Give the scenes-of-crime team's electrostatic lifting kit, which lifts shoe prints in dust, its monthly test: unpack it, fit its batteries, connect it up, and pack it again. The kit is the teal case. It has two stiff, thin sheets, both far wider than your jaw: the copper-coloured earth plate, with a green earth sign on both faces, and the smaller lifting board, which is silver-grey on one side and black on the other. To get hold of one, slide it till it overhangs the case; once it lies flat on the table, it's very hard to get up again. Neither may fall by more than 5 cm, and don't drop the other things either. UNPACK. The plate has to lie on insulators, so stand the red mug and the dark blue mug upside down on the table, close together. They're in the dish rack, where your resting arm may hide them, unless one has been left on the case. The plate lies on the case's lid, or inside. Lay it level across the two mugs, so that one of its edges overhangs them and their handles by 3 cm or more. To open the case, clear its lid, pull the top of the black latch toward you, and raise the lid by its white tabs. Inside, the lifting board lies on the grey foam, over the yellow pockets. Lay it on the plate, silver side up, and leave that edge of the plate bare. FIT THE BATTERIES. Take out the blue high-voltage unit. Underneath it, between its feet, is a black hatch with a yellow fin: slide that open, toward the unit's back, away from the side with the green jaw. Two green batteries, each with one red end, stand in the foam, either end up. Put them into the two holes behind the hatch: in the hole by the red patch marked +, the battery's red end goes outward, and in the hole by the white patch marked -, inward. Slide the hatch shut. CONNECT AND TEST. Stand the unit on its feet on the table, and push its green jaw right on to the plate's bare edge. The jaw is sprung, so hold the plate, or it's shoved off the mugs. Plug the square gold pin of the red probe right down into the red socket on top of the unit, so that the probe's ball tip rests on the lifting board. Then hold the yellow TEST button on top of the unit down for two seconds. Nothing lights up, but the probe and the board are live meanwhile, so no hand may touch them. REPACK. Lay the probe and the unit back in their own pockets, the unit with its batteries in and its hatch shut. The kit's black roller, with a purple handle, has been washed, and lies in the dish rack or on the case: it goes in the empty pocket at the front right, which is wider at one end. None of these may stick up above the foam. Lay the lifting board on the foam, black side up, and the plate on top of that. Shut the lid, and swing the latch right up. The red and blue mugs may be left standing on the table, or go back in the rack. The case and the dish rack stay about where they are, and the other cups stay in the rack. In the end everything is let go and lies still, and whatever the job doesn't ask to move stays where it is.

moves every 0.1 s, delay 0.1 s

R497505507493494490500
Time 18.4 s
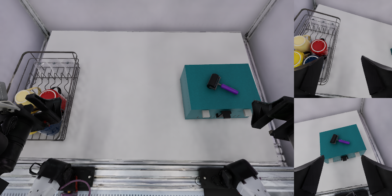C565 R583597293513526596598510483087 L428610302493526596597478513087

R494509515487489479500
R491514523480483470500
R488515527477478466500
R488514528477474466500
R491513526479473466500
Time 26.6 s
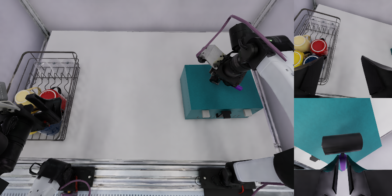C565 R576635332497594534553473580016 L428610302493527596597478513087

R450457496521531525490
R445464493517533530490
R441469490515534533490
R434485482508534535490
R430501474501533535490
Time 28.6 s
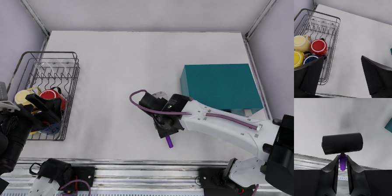C565 R522667291498598519594495534016 L428610302493527596597478513087

R501525505497502492490
R501531504496502489490
R501531505496502489490
R498520507498502493490
R494512509500502496490
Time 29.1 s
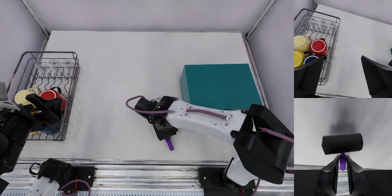C565 R524677289510599511593487534016 L428610302493527596597478513087

R494505509
R496502508
R498500507
R498499507
R498499507
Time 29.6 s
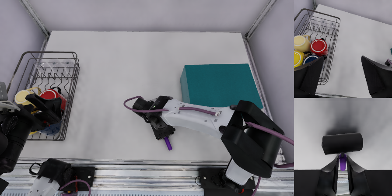C565 R523680290511599510593486534016 L428610302493527596597478513087

R498499507
R498500506
R500501504
R502501502
hold
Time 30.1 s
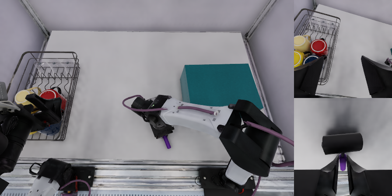C565 R522680292511599512593485533016 L428610302493527596597478513087

hold
hold
R500499499500500500519
R500499499500500500519
R501499499500500500516
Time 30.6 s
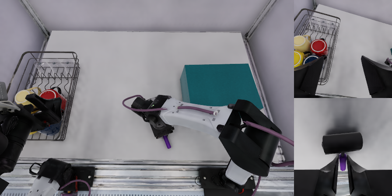C565 R522680292512599512593485533025 L428610302493527596597478513087

hold
hold
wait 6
R500481499504500506500 L489505525499492500500
R501462499509499513500 L478510551498485501500
R504445500512499518500 L467522563495480501500
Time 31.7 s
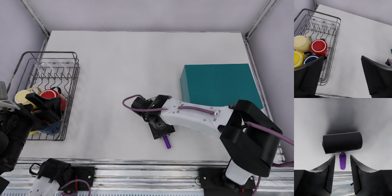C565 R522678292510599513593486533034 L426611304489527596596478518087

R506437503514499521500 L464529564494482501500
R520434510515498520500 L465527547496485501500
R536436516514497517500 L464521534499487501500
R553438519515496512500 L468520523499489501500
R559440520516494510500 L470523516497490500500
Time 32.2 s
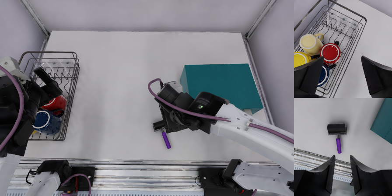C565 R528650296483592536596506529034 L412627322464543583588485545087

R566451516516495503516 L475525510495492500500
R571459515515496499516 L478526505494493500500
R570479510508499494512 L484529503492496499500
R568495507502501491500 L489532502490498499500
R556513503494502491500 L495521502494500499500
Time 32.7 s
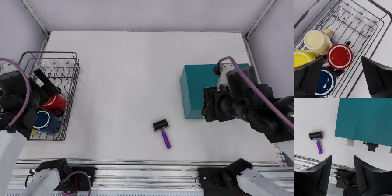C565 R559632303485582555598505519050 L402641325456554572582491557087

R546526500488503493500 L498510502
R535535498484503496500 L499500502
R528541497481504498500 L499496503
R519540498481503500500 L499496502
R514538499482502502500 L499496502
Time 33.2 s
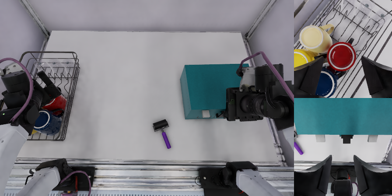C565 R578640301500590543600498503050 L402646325457558569582493557087

R506526500488500502500 L499497502
R501515501495498502500 L499498501
R496507503499496502500
R496506503499496502500
R496506503500496502500
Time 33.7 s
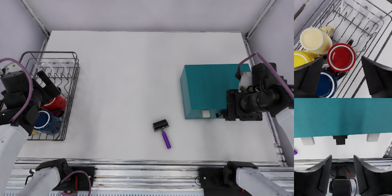C565 R582647300502595531600498499050 L402645325457557570582493557087

R496506503500496502500
R497505503500497502500
R497503504500498502500
R498501505
R499501504
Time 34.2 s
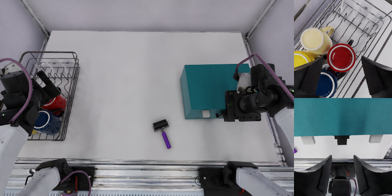C565 R581648300500596530600499502050 L402645325457557570582493557087

R500500503
hold
hold
hold
hold
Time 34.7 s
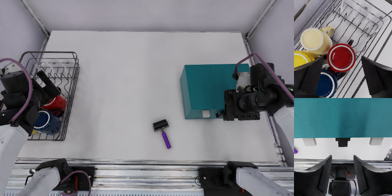C565 R581648301499595530600500503050 L402645325457557570582493557087

L500510499492501498500
L500518499486503496500
L500520499484504496500
L501511500489503497500
L502503499494503498500
L502494500
L501492502
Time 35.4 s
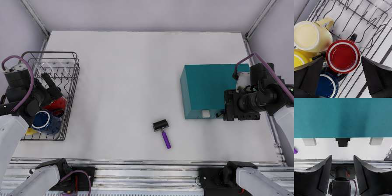C565 R581648301499595530600500503050 L402652325461567563583497555087

L500497502497501500500
L500501502496500499500
L500506502495500499500
L501509500495500499500
L501508500495500499500
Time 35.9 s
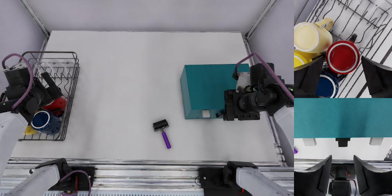C565 R581648301499595530600500503050 L401653325461569561583498555087

L501508500495500499500
L501509500495501499500
L501510500495500499500
L501507501496500499500
L500505501496500499500
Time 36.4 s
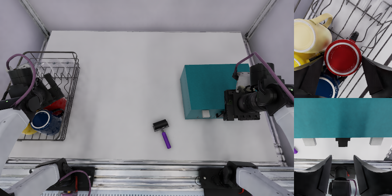C565 R581648301499595530600500503050 L402656325463572558584499555087

L500502501
hold
hold
hold
hold
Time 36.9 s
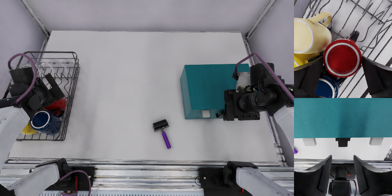C565 R581648301499595530600500503050 L402657325463574557584500555087

hold
L501501499499500500474
L501501499500500500474
L500500500500500500477
L500500500500500500477
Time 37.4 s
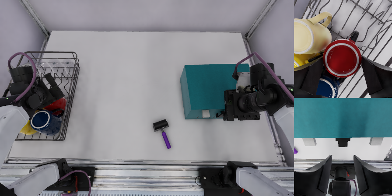C565 R581648301499595530600500503050 L402657325463574556584500555084

L500500500500500500477
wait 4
L501495504502501501490
L502491508503501501490
L502481511506501502490
L501472513509501502490
L501458515512501503490
L500446516515501504490
L500432515511500503490
L499424512506499501490
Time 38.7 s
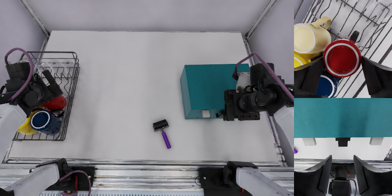C565 R581648301499595530600500503050 L402650327464573558584499554084

L499422509499498500490
L499427506495498499490
L501457499493498499490
L501483492493498499490
L516492516497507500490
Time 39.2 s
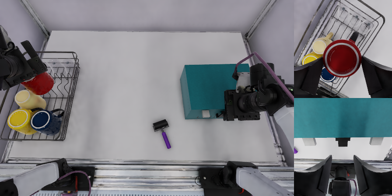C565 R581648301499595530600500503050 L402623332464572559585499553084

L529484548502517501490
L544474579508525501490
L552470592513529501490
L560475590514530501490
L565480587514530500490
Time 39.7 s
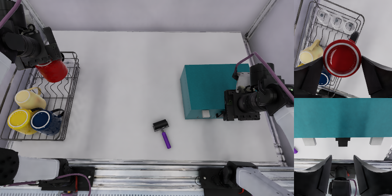C565 R581648301499595530600500503050 L415622350478576561594501533084

L572487582513529500490
L577492578513529499490
L582499570512527499490
L585503565512527498490
L587508556512525498490
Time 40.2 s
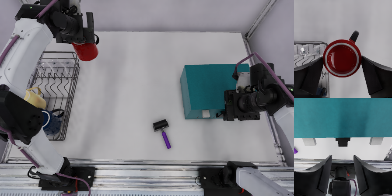C565 R581648301499595530600500503050 L443627377501575566600501498084

L588511551511524497490
L583513541510521497490
L579512535510519497490
L569511526509516497490
L562509521509514496490
